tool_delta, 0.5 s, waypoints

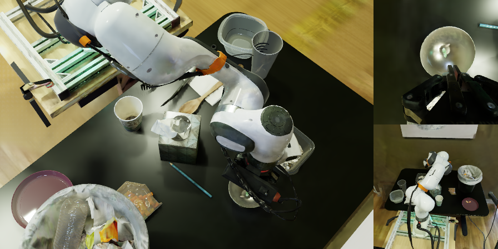R 187 1068 386, 0 100 0, -84 0 55, 6. Camera 1168, 0 89 46, 100 0 0

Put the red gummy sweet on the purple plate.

R552594463500501562494
